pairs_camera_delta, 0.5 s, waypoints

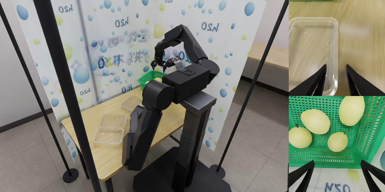R 132 -236 1590, -1 82 57, -87 -29 41, 99. L 44 141 1254, 40 27 88, 83 32 -47, 43. Camera 864, 0 -83 -56

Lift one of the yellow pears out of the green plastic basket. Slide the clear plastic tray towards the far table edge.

R: position x=+0 y=+0 z=+0 grip=-1 | L: position x=-44 y=-32 z=-58 rotation rx=+1.2 ry=-4.8 rz=-3.4 grip=+1
